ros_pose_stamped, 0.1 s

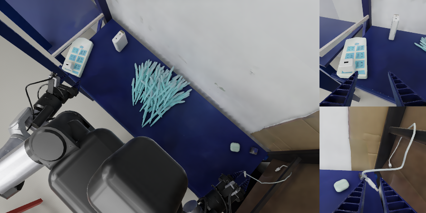R 320 -358 132, 97 -19 -14, -15 -96 22, 31. L 116 525 113, 84 32 -44, 36 -93 0, 64. Camera 147 -8 1126, 14 13 -98, 67 -74 0
right_pose: {position: {x: 0.3196, y: -0.3576, z: 0.1320}, orientation: {x: 0.755, y: 0.014, z: 0.642, w: 0.136}}
right_gripper: {position: 0.0310}
left_pose: {position: {x: 0.1165, y: 0.5248, z: 0.1132}, orientation: {x: -0.833, y: -0.155, z: -0.522, w: 0.097}}
left_gripper: {position: 0.0642}

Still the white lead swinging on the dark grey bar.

right_pose: {position: {x: 0.3175, y: -0.3577, z: 0.1324}, orientation: {x: 0.755, y: 0.014, z: 0.641, w: 0.136}}
right_gripper: {position: 0.0549}
left_pose: {position: {x: 0.1166, y: 0.5249, z: 0.1130}, orientation: {x: -0.833, y: -0.155, z: -0.522, w: 0.096}}
left_gripper: {position: 0.0651}
